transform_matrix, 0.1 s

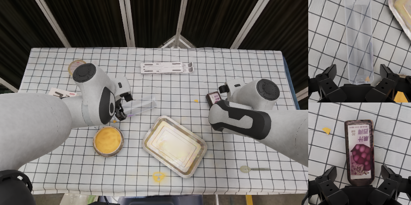R 533 -270 56, 16 6 -99, 34 -94 0, 85. L 494 179 80, 7 -16 -98, -91 -42 1, 85. Camera 216 21 858, 37 2 -93, 9 -100 1
right matrix: 0.929 0.335 0.158 0.533 0.330 -0.942 0.057 -0.270 0.168 -0.001 -0.986 0.056; gripper: 0.085
left matrix: 0.417 -0.906 0.069 0.494 -0.892 -0.422 -0.163 0.179 0.177 0.006 -0.984 0.080; gripper: 0.085

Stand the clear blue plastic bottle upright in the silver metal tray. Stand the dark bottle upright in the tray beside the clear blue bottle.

right matrix: 0.924 0.347 0.161 0.535 0.342 -0.938 0.058 -0.275 0.171 0.002 -0.985 0.057
left matrix: 0.415 -0.907 0.067 0.494 -0.893 -0.421 -0.162 0.179 0.176 0.007 -0.984 0.080
